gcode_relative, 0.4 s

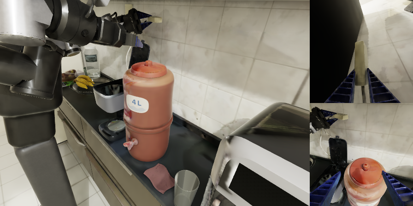R 240 -311 490, 92 27 -28, 29 -96 3, 91. L 545 -64 537, 23 -95 19, 33 -10 -94, 25. Camera -68 -761 589, 60 63 -49, 74 -68 4

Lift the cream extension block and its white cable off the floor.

T1 G91 G1 X0.2 Y-0.1 Z0.4 A0.0 B0.0 C0.0 S61.7
T2 G91 G1 X0.4 Y0.4 Z0.8 A1.3 B2.8 C0.0 S0.0
